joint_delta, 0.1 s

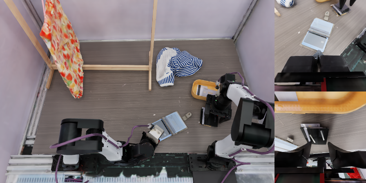R joints -13 88 46 -45 0 3, 204 -345 29, 5 0 -100, -26 -97 -1, 64. L joints -88 106 30 43 -40 -24, 110 -67 19, 66 -63 -42, -67 -74 5, 0. Camera -172 0 960, 50 2 -87, 0 -100 -3

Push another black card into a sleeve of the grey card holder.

R496514492499496492501 L503504499471514501500
